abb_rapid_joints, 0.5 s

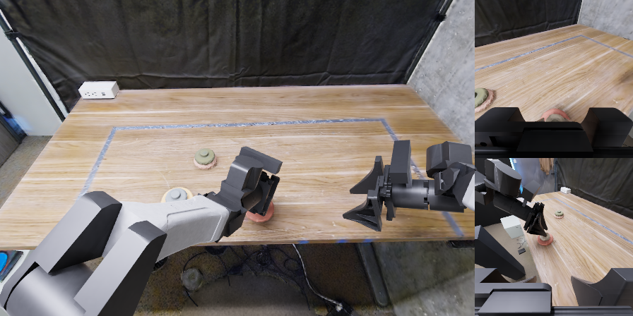R joints -17 87 56 -38 -59 -65, 327 -223 121, 44 76 -48, 87 -50 0, 74. L joints -34 106 57 15 -1 0, 396 -18 59, 70 -46 -55, -56 -83 -1, 40. Camera 15 49 626, 68 -2 -73, -4 -100 -1
T_ROB_R: MoveAbsJ [-17.5,87.5,56.4,-37.5,-59.1,-65.3], vmax, fine, tool0;
T_ROB_R: g_MoveTo 73.9;
T_ROB_L: MoveAbsJ [-34.3,105.8,57.2,15.1,-0.6,0.1], vmax, fine, tool0;
T_ROB_L: g_MoveTo 40.3;

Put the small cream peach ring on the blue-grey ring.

T_ROB_L: MoveAbsJ [-34.3,106.2,55.6,16.3,-0.1,0.1], vmax, fine, tool0;
T_ROB_L: g_MoveTo 40.1;
